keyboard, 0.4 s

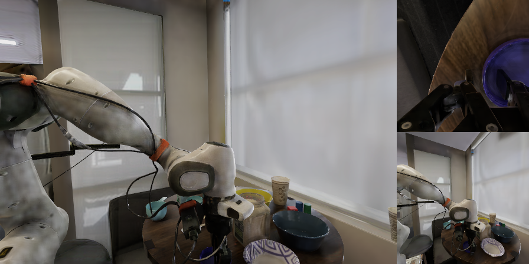R 51 409 505, 0 100 0, -14 0 99, 35. Camera 427, 0 7 100, 100 2 0

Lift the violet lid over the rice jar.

> f1 x35
